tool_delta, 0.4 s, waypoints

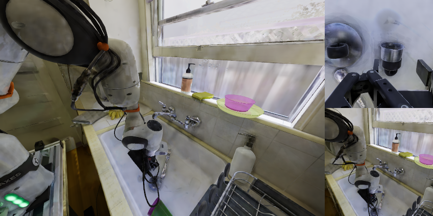R -81 610 404, -15 98 12, -71 -19 68, 60. Camera 500, 1 46 89, 100 -1 0

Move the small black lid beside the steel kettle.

R493494549502498500499
